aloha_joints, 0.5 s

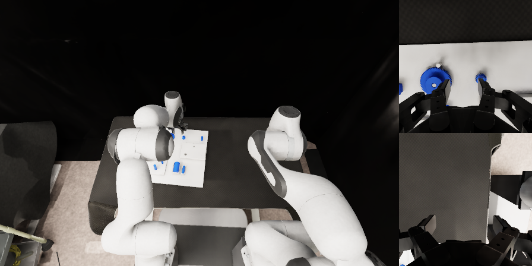R joints -1 -41 0 -154 0 111 45, 320 -251 308, -3 1 -100, -100 1 3, 85. L joints -1 35 -6 -104 5 141 -48, 650 172 67, 2 -1 -100, -11 -99 1, 43. Camera -154 41 1202, 57 0 -82, 0 -100 0
[-0.021, 0.617, -0.103, -1.823, 0.083, 2.458, -0.838, 0.50, -0.013, -0.719, -0.001, -2.693, 0.007, 1.943, 0.785, 1.00]

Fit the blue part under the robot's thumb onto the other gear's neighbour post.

[-0.066, 0.614, -0.100, -1.823, 0.088, 2.437, -0.893, 0.50, -0.013, -0.719, -0.001, -2.693, 0.007, 1.943, 0.785, 1.00]
